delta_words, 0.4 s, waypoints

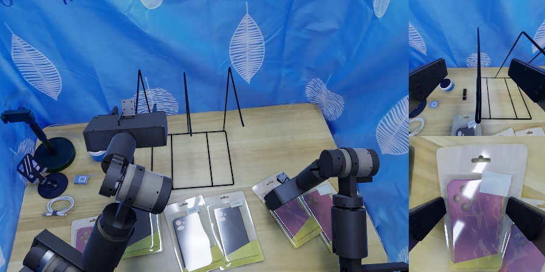R 228 843 381, -10 98 19, 87 0 49, 86. L -166 572 484, -8 49 87, 100 0 9, 86. Camera 867, 0 81 58, 100 0 0

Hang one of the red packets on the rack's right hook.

R down 9 away 1 tipaway 0 close 7 L right 0
